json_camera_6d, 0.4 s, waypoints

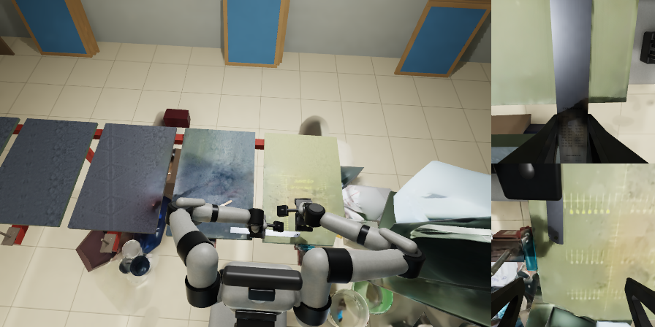R 231 234 1205, -2 47 88, 5 -88 47, 89. L 60 308 1303, 9 48 87, -8 88 -47, 25. Camera 1296, 1 -49 -87
{"right": {"position": [0.231, 0.234, 1.205], "rotation": [-0.999, -0.051, 0.007, 0.048, -0.879, 0.474], "gripper": 0.089}, "left": {"position": [0.060, 0.308, 1.303], "rotation": [0.993, 0.025, -0.116, -0.077, 0.879, -0.470], "gripper": 0.025}}

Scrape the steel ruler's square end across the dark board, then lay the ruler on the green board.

{"right": {"position": [0.231, 0.234, 1.205], "rotation": [-0.999, -0.051, 0.007, 0.048, -0.879, 0.474], "gripper": 0.089}, "left": {"position": [0.058, 0.310, 1.287], "rotation": [0.993, 0.017, -0.113, -0.070, 0.872, -0.484], "gripper": 0.018}}
